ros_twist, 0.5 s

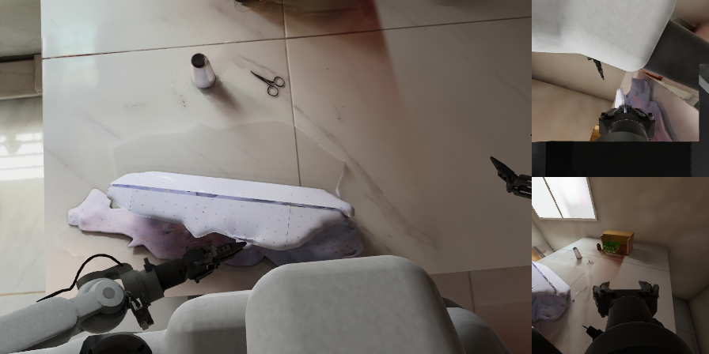R 293 -448 219, 74 33 -59, 39 -92 -2, 89. L 170 61 102, 28 -94 -20, -38 8 -92, 9. Camera 113 19 1175, 17 -2 -98, -9 -100 0

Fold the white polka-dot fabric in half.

right_twist: {linear: {x: 0.000, y: 0.000, z: 0.000}, angular: {x: 0.00, y: 0.00, z: 0.00}}
right_gripper: {position: 0.089}
left_twist: {linear: {x: -0.020, y: 0.005, z: -0.026}, angular: {x: 0.01, y: -0.04, z: 0.01}}
left_gripper: {position: 0.000}
